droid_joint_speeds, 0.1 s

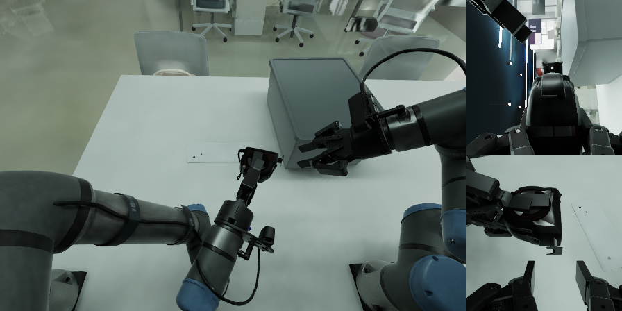R joints -33 -54 -138 -35 103 -14, 273 -201 325, 19 68 -71, 97 -26 0, 42. L joints -160 -127 -115 66 132 93, 263 -93 286, 89 -46 5, 5 0 -100, 45. Camera 2 -5 721, 57 -5 -82, -3 -100 4

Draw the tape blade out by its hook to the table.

[0.05, -0.28, -0.08, 0.36, -0.02, 0.00, 0.52, 0.00, 0.00, 0.00, 0.00, 0.00, 0.00, 0.72]
